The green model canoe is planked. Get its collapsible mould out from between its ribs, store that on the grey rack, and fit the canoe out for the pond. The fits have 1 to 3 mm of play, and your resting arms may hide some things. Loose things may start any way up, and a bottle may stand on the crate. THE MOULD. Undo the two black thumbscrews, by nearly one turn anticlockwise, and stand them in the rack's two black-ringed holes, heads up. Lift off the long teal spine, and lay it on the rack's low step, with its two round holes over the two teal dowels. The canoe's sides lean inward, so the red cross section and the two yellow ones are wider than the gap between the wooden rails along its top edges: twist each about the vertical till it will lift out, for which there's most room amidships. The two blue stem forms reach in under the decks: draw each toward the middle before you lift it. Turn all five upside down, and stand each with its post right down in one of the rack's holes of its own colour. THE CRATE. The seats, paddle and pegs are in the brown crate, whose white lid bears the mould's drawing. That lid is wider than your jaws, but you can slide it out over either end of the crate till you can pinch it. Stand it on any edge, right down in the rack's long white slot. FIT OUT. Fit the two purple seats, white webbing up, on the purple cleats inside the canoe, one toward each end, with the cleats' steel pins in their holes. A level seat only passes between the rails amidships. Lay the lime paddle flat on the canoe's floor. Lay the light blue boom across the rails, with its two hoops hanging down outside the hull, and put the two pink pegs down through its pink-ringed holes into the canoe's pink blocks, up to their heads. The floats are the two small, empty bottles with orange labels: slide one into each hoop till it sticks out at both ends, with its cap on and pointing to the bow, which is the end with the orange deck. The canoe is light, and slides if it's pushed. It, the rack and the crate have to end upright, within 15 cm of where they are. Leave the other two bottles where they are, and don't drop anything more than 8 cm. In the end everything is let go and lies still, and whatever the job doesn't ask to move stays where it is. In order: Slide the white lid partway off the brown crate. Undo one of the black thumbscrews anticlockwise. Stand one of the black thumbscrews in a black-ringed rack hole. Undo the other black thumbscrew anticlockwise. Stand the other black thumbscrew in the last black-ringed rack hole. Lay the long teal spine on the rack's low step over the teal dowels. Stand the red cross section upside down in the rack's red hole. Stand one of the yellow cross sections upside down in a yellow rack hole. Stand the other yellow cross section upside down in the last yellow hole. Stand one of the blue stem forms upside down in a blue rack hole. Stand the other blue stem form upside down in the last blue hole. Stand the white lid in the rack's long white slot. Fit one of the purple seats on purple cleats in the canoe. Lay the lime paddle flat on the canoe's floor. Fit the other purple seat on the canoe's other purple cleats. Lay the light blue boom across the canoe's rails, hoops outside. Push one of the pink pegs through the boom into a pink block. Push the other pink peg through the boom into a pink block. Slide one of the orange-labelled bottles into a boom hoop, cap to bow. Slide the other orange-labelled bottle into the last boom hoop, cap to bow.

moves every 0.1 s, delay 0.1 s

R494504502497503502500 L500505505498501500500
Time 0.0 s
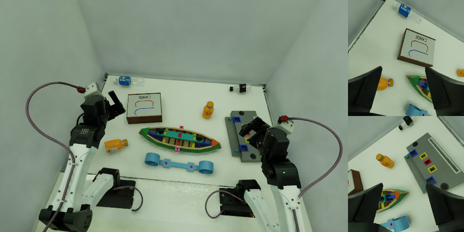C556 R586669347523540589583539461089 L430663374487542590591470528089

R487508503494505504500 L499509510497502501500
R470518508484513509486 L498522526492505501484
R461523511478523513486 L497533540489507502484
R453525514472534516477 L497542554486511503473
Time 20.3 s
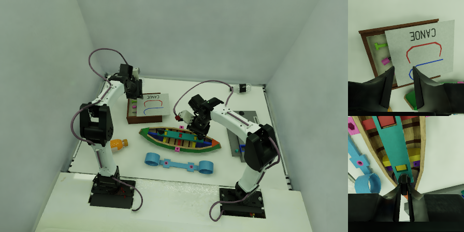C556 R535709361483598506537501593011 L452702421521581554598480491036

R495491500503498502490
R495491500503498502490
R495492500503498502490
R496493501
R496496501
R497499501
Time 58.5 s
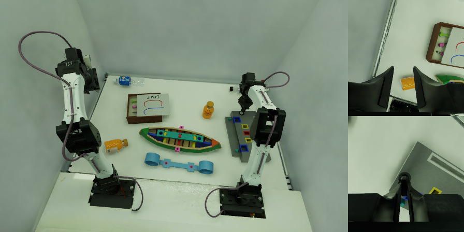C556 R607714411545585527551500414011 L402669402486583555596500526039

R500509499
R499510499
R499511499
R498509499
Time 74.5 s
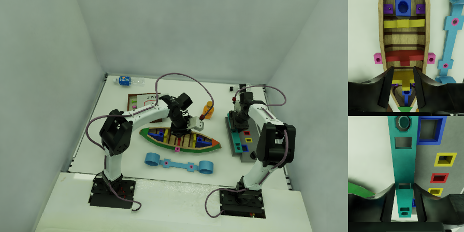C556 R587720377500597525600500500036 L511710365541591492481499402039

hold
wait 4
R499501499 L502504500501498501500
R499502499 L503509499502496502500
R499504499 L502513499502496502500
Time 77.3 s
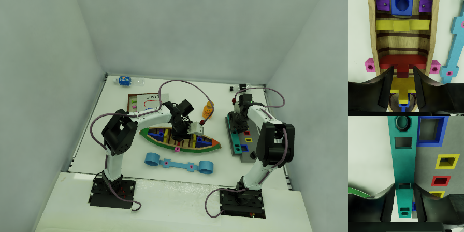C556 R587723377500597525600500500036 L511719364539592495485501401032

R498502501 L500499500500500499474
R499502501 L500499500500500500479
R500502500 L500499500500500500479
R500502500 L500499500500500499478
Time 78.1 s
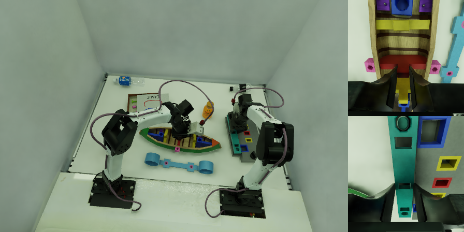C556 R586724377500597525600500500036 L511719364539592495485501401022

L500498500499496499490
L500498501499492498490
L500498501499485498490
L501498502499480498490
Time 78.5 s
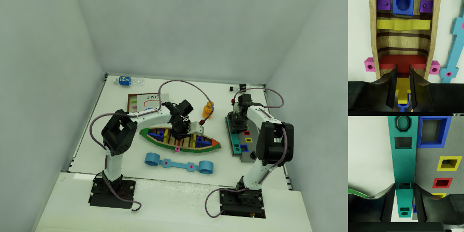C556 R586724377500597525600500500036 L511719364540592496489500401022

L501497502499475499490
L502497504499471499490
L500497503500468500490
L499497503500466501490
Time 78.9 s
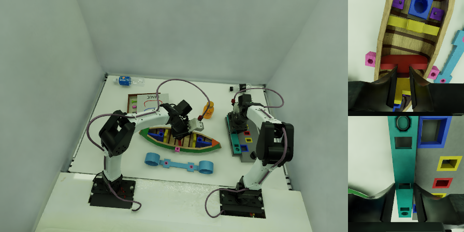C556 R586724377500597525600500500036 L512719365542591505513499401022

L498497502500463501490
L498497503500461501490
L498496503500459501490
L497495503500458501490
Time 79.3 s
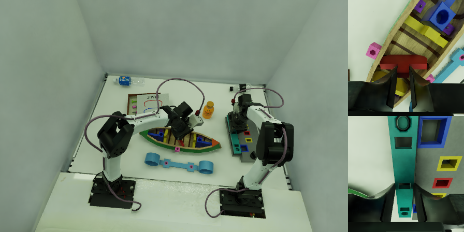C556 R586724377500597525600500500036 L511719366538591516541498409022

L497494503500457501490
L496492503501456501490
L496487503501460501490
L496483502501465501490
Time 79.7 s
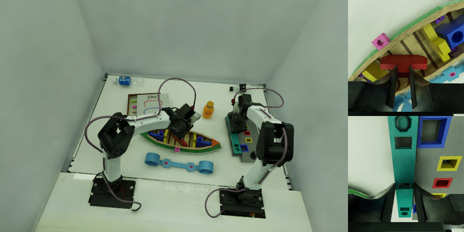C556 R586724377500597525600500500036 L511719366528592529575498434022

L498473502501476501490
L501464505503485500490
L503452505504492500490
L502445503504495501490
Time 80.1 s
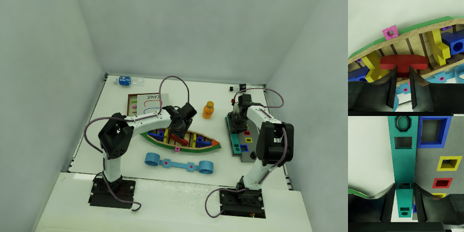C556 R586724377500597525600500500036 L510715366521592532586498449022

L500441501503497501490
L498442500503498501490
L495454498502499502490
L493466497502499503490
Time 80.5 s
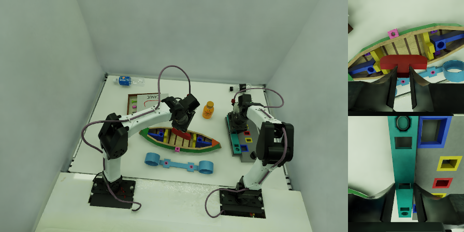C556 R586724377500597525600500500036 L512700367522591534587497451022

L494478497502499503490
L496484498502499503490
L498486500503499501490
L501486502504500500490
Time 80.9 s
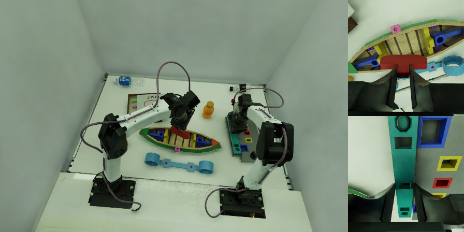C556 R586724377500597525600500500036 L510697366520593532587498451022

L502487503504500500490
L502487503504500500490
L502488503504500500490
L501492502503500500490
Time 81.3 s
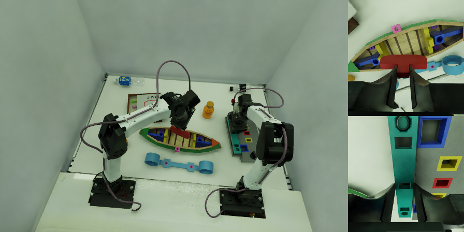C556 R586724377500597525600500500036 L510694366520592534587499451022

L499497501
hold
hold
hold
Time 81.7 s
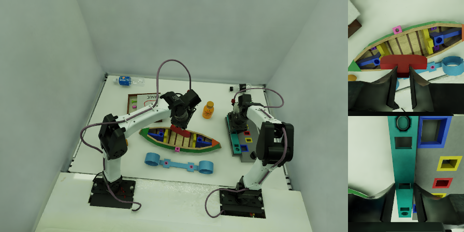C556 R586724377500597525600500500036 L510694367519592535587500451022

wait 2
R500500500500500500515 L506498504498500496490
R500500500500500500515 L512498507497500492490
R500500500500500500514 L529496517491500481490
L544498525486500471490
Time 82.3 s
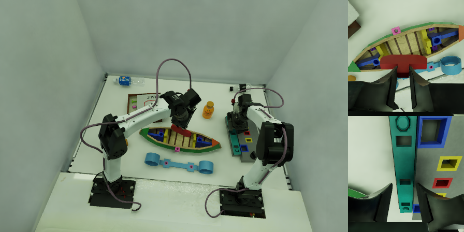C556 R586724377500597525600500500050 L512692367524591533587495451022

L560499537481499461490
L571503541477500455490
R500494500 L579502539475502451490
R500488500 L583497536474503448490
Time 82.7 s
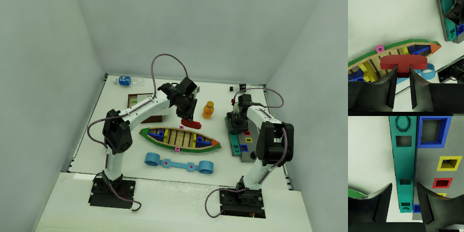C556 R586724377500597525600500500050 L527692379553583520581458460022

R500475500 L584489536475503445490
R500462500 L583482536476504443490
R500454505499509509500 L579477537477504444490
R499453505497519518500 L573474536479504445490
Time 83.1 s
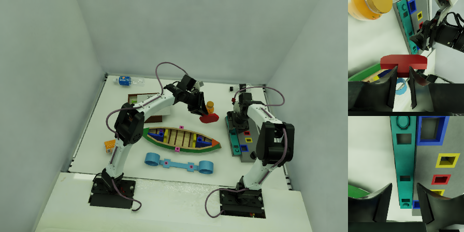C556 R586719378500597523600501499050 L549694390584554506554419478022

R499458504491530529500 L560472531482504451490
R499468502486539537500 L547470525486505457490
R495477500480543542493 L531470517491505466490
R488480498477544546493 L520471511495505473490
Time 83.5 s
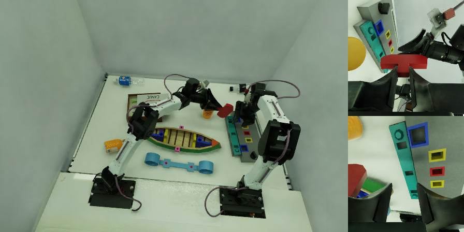C556 R589709382484596523594522472049 L565693398597524502524403495022

R484474500476544547493 L508477505498505482490
R484469503477544547500 L502485501500505488490
R485465506475544547500 L499494499501504493490
R486464507474544548500 L498502499502504496490
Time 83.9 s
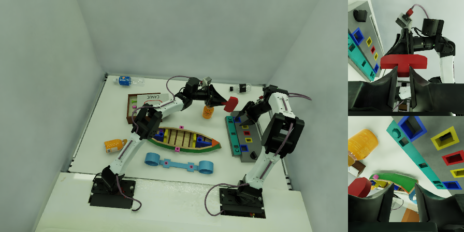C556 R588706384456588518559543431042 L569686401600508501508400499022

R488463510473543549500 L498505499502504497490
R490462511472543549500 L498506499502504497490
R491463511472540548500 L498507500501503498490
R492466510472537548500 L498506501
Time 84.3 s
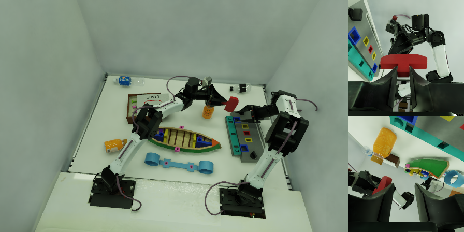C556 R587699387430567525501536407042 L569686400600505498505400498022

R493470508475531544500 L499503501
R496472509479527539500
R500475509486520530500 L499498502
R502476508491516523500 L499499502
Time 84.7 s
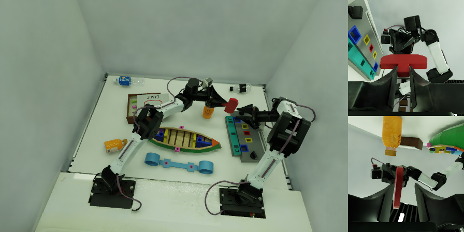C556 R584696389418548532468508406042 L569687399600505497504400498022

R503477505496511515500 L499500502
R503480502499507511500 L499500502
R502480501501505508500
R502480500502504506500
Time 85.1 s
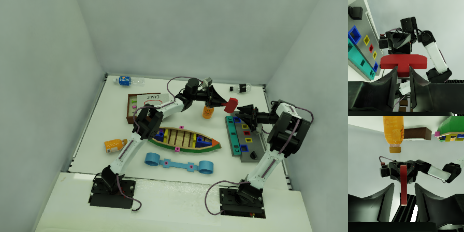C556 R584695390416542535461500408042 L569687400600504497504400498022

R502481499502503505500
R502481498503503505500
R502483498503502504500
R501486497502502503500
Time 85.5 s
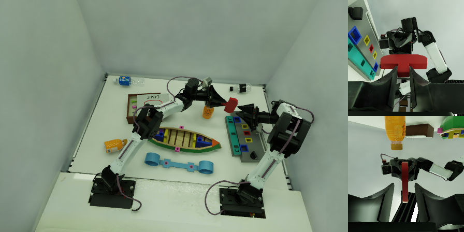C556 R585693391416540537459500409042 L569687400600504497504400498022

R499492498
R498498498
R499502499
R499503499
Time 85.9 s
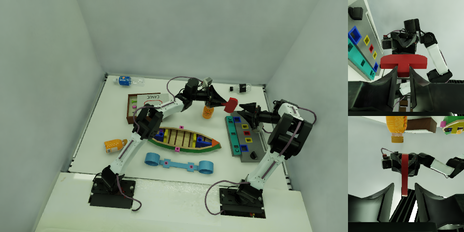C556 R585690390416537540458501409042 L569687400600504497504400498022

R499503500
R500503500
R500503500
R500502500
R500502500
R500502500
R500502500
R500502500
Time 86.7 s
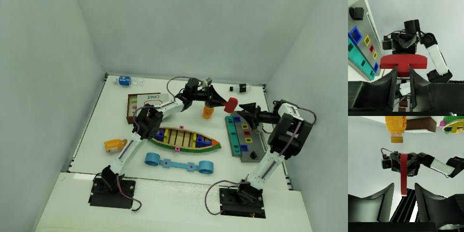C556 R585690390416537539458501409042 L569687400600505497505400498022

R495501503499499500500
R491501505
R486500508498499499500
R482499510
R480499511
R481497510502499498500
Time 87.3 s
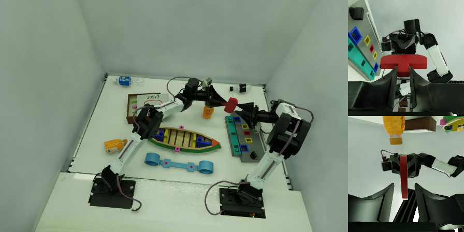C556 R582691391415537538458496409042 L569687400600505497505400498022

R486495510504500497500
R488494509504500497500
R492494507504500497500
R495495506504500498500
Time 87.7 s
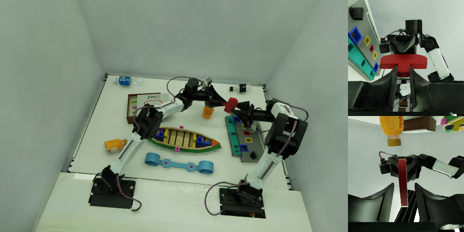C556 R578690394415538537458495409042 L569687400600505497505400498022

R497496504504500498500
R498496503504499498500
R497496502504499498500
R497495502504499498500
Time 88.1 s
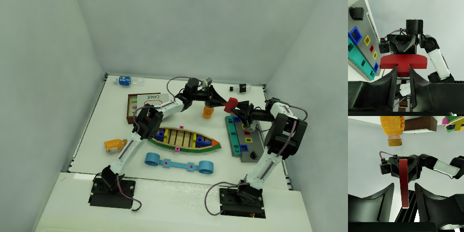C556 R578691394415538537458495409042 L569687400600505497505400498022

R497495502504499498500
R498496502503499498500
R499497501
hold
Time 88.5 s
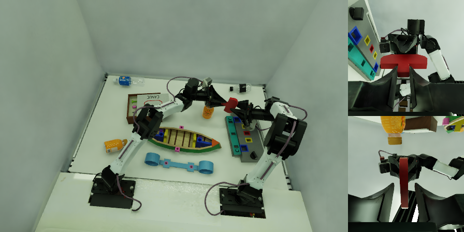C556 R577690394415538538459498409042 L569687400600505497505400498022

hold
hold
hold
hold
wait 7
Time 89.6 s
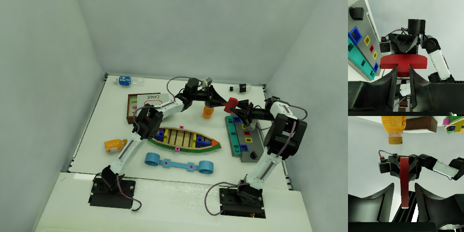C556 R577689395416538538459499409042 L569687400600505497505400498022

hold
hold
R500500500500500500460
R500500500500500500460
R500500500500500500472
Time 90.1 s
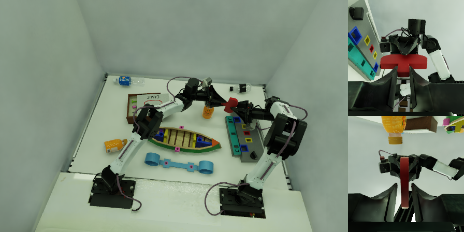C556 R577689394416538538459500409014 L569687400600505498505400499022

R500500500499501500487
R500500500499501500487
R500500500499501500487
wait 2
L500500499501500500522
L500500499501500500522
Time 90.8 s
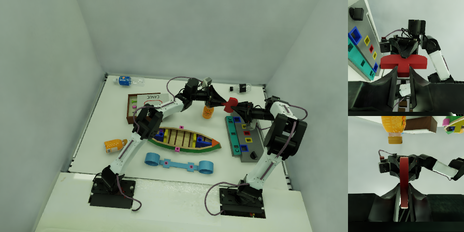C556 R577689395416539538459499409014 L569687400600505498505400499022

L500501500501500500521
R500502499
R500502498
R500502498
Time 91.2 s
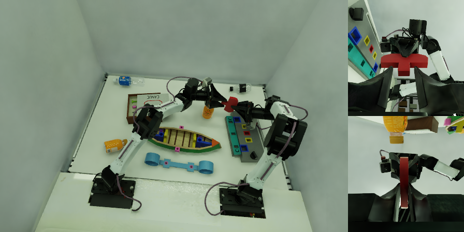C556 R577689395416539538458499409014 L569687400600505498505400499043

R500502498
R500502498 L494500502
R500502499 L487500505
R502502497500498497490 L475500509501501501500
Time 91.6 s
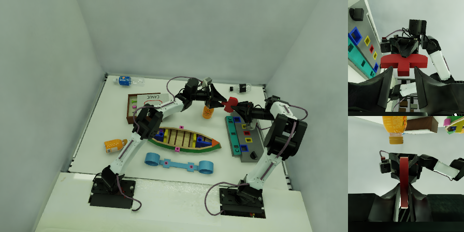C556 R577689395416539538458499409014 L569687400600505498505400498043

R505502496499497493490 L464497514
R512504492496495481490 L460498499516510506500
R520505490495494470490 L460502481529519512500
R528507486493492460490 L466508459539528519500
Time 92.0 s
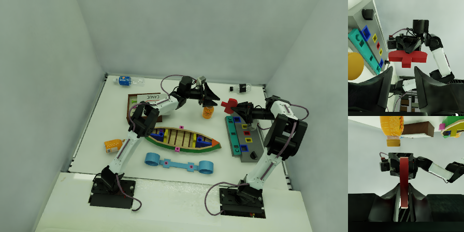C556 R577689393419546535461501408014 L559689404600509496509401493043

R534511480490491454490 L470513445543534523500
R537512476488491450490 L470518439545536525500
R539511474488490448490 L467526432546538528500
R539510472488490447490 L462534426546540532500
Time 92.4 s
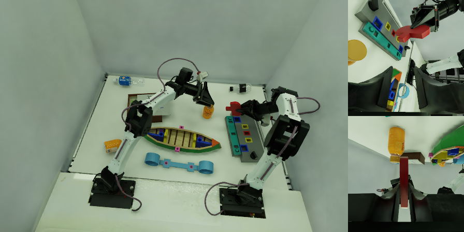C556 R587692389446580524471509405014 L551687395593532480517417447043

R539508472488489446490 L458538424548541535500
R540507474488489445490 L454537426550541536500
R543504476489489444490 L451533431550540536500
R548502478490490443490 L451526440550538533500
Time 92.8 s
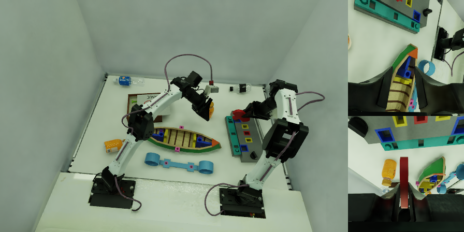C556 R594695382486599509487507401014 L542695374570566474509455411043

R550500479491490443490 L453525451549536531500
R545508483492493452490 L465533472538526524500
R540517488493495461490 L476540489527517518500
R533525497497497473490 L488539505516508511500
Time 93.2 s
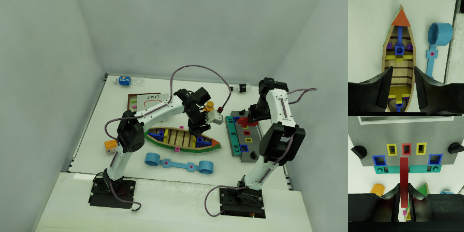C556 R601698374526597499499500400014 L531700357547587486483493402043

R526529504500498481490 L494535511509502507500
R520522508502499487490 L499521509505500504500
R516513511504499489490 L500513506
R514503512505499490490 L499510503
